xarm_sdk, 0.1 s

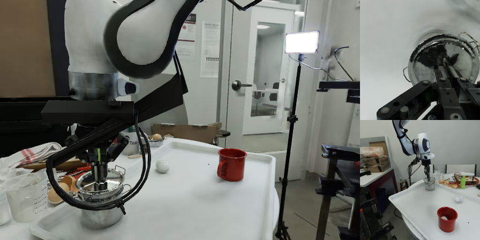R 672 150 117, 7 -6 -100, 84 54 3, 7. Camera 345 485 323, 38 -90 -20, -92 -39 1
arm.set_servo_cartesian([672.0, 149.9, 116.6, 178.3, 5.0, 122.2])
arm.set_gripper_position(65)

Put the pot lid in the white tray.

arm.set_servo_cartesian([670.6, 149.8, 120.0, 178.3, 5.0, 122.2])
arm.set_gripper_position(0)
